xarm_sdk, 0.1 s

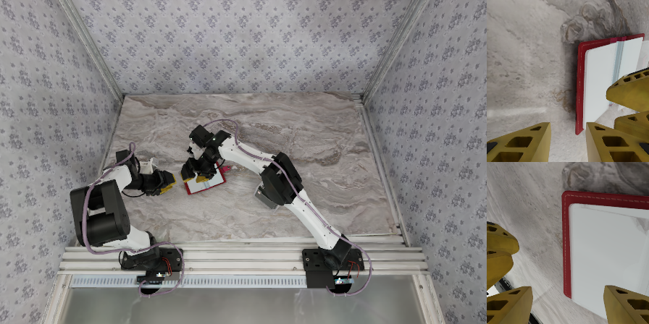R 280 193 45, -28 58 -76, 27 -71 -64, 50. L 261 265 47, 28 -62 -74, 30 -67 68, 22. Camera -167 -1 955, 50 0 -87, 0 -100 0
right.set_servo_cartesian([280.1, 192.9, 45.2, -139.9, 2.5, 23.1])
right.set_gripper_position(455)
left.set_servo_cartesian([261.0, 264.8, 47.2, 137.4, -0.3, 24.4])
left.set_gripper_position(205)

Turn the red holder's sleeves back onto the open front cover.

right.set_servo_cartesian([283.0, 200.3, 62.8, -138.2, 0.1, 23.2])
right.set_gripper_position(421)
left.set_servo_cartesian([259.9, 262.8, 51.3, 136.7, -0.1, 24.2])
left.set_gripper_position(201)
